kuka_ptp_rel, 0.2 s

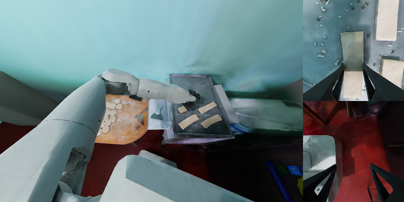R joints 29 -9 -8 47 -2 1 12, 43 -382 -237, 35 0 -94, 0 -100 0, 89. L joints 70 24 -99 -90 107 45 -37, 568 -84 269, 25 -23 -94, -69 -73 -1, 45. Torso joints -149. Base. Head 18 58. Camera 141 73 925, 50 18 -85, 33 -94 -1

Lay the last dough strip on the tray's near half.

L: PTP_REL {A1 0.00, A2 0.00, A3 0.00, A4 0.04, A5 -0.05, A6 -0.08, A7 0.00}
L: GRIP(85.3)
